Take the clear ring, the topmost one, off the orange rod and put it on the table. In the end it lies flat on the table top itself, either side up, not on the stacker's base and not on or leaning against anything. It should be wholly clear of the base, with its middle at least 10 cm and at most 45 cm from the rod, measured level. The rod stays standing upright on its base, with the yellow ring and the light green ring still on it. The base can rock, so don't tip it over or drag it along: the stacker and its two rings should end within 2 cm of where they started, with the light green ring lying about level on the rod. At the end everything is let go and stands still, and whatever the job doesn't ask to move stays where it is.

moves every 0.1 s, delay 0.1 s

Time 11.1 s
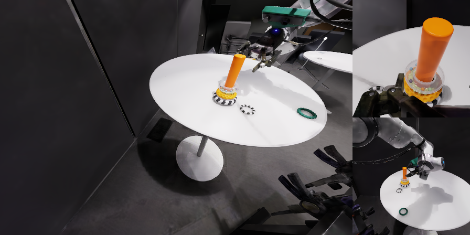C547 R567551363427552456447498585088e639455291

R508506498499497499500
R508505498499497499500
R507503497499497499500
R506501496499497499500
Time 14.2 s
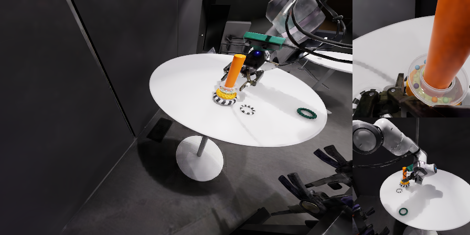C547 R558568355432554450442502581088e632463293

R487505494501504502500
R487505494501504502500
R487505494500504502500
R489503496500504502500
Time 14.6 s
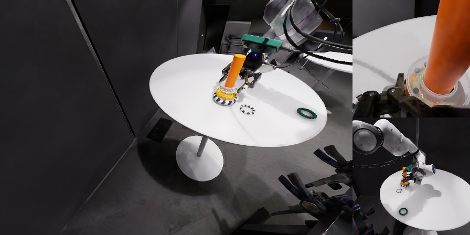C547 R556570353432554451442502582088e631463293

R491502497500504502500
R493501498500504502500
R494500499501504502500
R494500499501504502500
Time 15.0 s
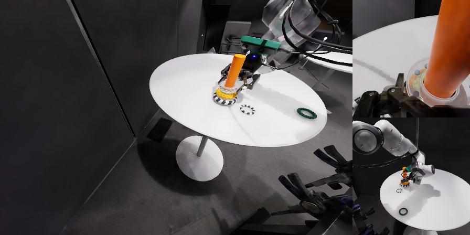C547 R555571353432554451442502582088e631464293

R494499499500504502500
R495499497500503501500
R498497498
R500496499
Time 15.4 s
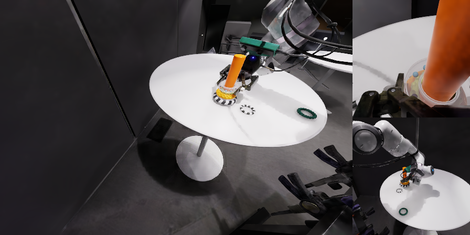C547 R553572353430553452444501583088e631463293

R501495499
R502495500
R502497500
hold
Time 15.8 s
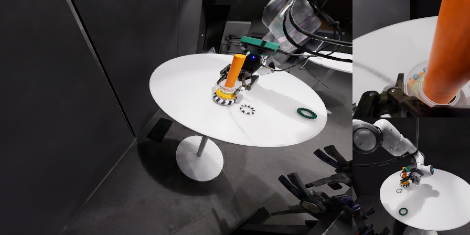C547 R553571352429553453445501584088e631462293

hold
hold
hold
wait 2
R500501500500500500461
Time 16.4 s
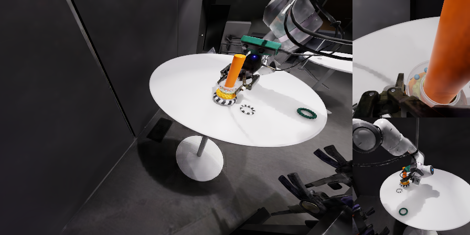C547 R554570352429553453445501584088e631462292

R500501500500500500461
R500501500500500500463
R500501500500499500465
R500501500500499500465
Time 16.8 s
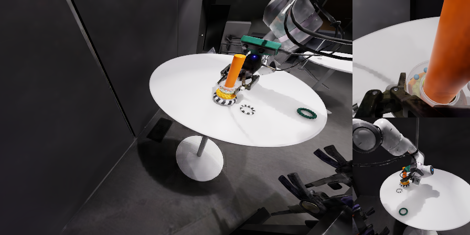C547 R553570352429553453445501584083e631462292

R500501500500500500465
R501497500
R502493500
R503485500
R505477500
R505469499
R506463497
R505460495
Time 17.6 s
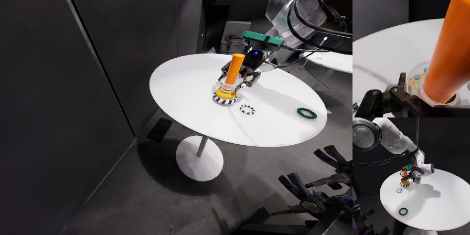C547 R554566354429553455445499584083e632459291

R505459494
R504459494497499499490
R504460493497499499490
R504461493497499498490
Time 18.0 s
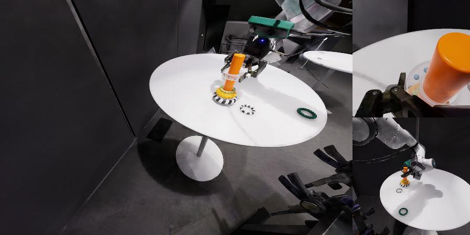C547 R554556355428553455445497584083e633454289

R505462493497500498490
R505462493496500498490
R506462493496499498490
R506463493497499498490
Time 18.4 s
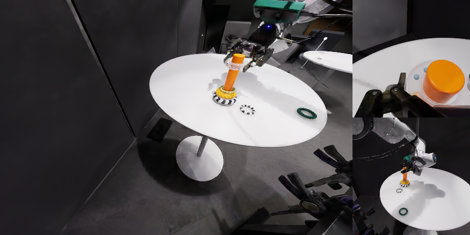C547 R554546355428553455446497584083e634450286

R506463494497499497490
R506468493497499497490
R506473493497499497490
R506482493497499497490
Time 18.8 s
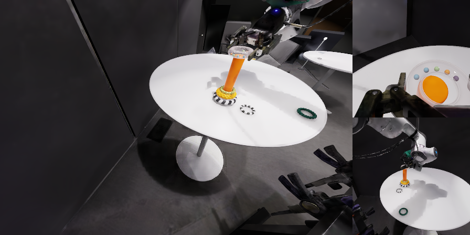C547 R554537355428552455446497584083e635446284

R506490492497499497490
R506495492497499497490
R506496492497499497490
R505496493497499497490
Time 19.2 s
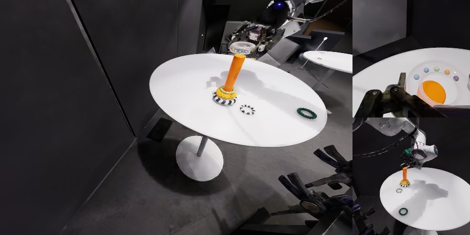C547 R554534355428552455446497584083e635445283

R505495493497499497490
R504495495497499498490
R503496496
R502498498
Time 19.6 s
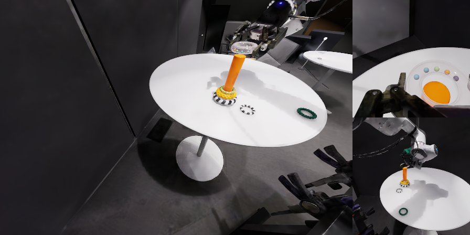C547 R555533354429553454445500584083e635444282

hold
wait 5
R506500502
R513499504
R527499506
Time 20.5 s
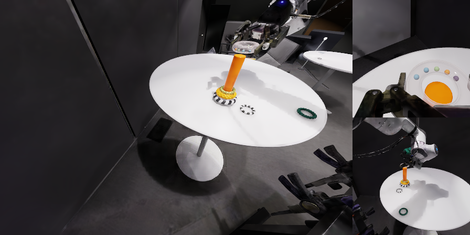C547 R556533353429553453445501584083e636444282

R539498508
R535498508
R538502508
R539506508
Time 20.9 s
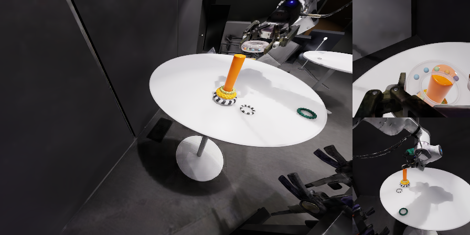C547 R565533355429552453446503584083e640444283

R543510508503498501490
R533509507503498501490
R529519507
R526529507
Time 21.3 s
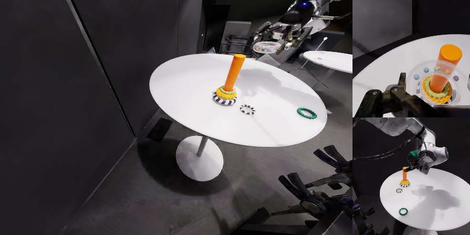C547 R577534357429553453446502584083e643444284

R527538507
R521533506
R516538507
R511542507
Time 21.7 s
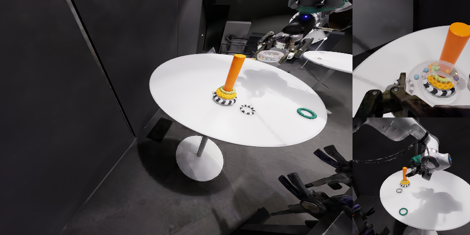C547 R585542358429553453446502584083e645447286

R509548508
R506541510503499500490
R504545512503499500490
R502547513504499500490
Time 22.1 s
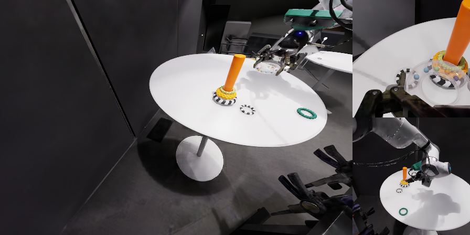C547 R588553356429551452446503584083e646452289

R501553513504499500490
R500545513504499500490
R499547512504499500490
R499549513504499500490
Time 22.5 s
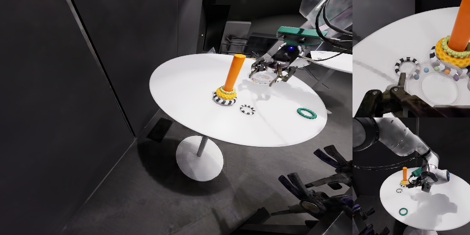C547 R588565356429551452446503584083e646458293

R498544513504499500490
R497542512504499500490
R497539512504499500490
R496533512504499500490
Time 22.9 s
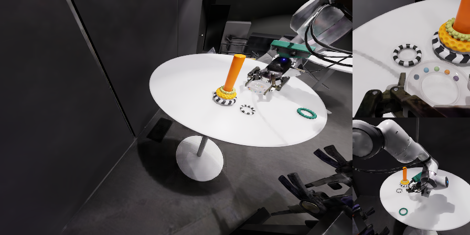C547 R589575356429551452446503584083e646464296

R496529512504499500490
R496522512504499500490
R496516512504499500490
R496513511504499500490
